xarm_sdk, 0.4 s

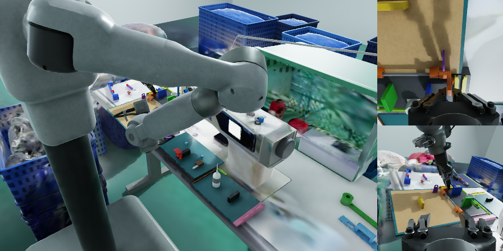R 318 69 123, 48 79 -37, 88 -42 23, 58. L 484 314 49, 47 0 -88, 1 100 0, 13. Camera -124 -763 711, 50 65 -58, 80 -61 0
right.set_servo_cartesian([318.4, 68.8, 123.0, 148.1, -63.9, 93.6])
right.set_gripper_position(552)
left.set_servo_cartesian([483.6, 314.4, 48.5, 180.0, 27.9, 179.4])
left.set_gripper_position(125)

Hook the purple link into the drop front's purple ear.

right.set_servo_cartesian([318.3, 68.6, 122.8, 148.2, -63.9, 93.4])
right.set_gripper_position(549)
left.set_servo_cartesian([465.7, 316.6, 83.6, 180.3, 27.6, 179.8])
left.set_gripper_position(120)
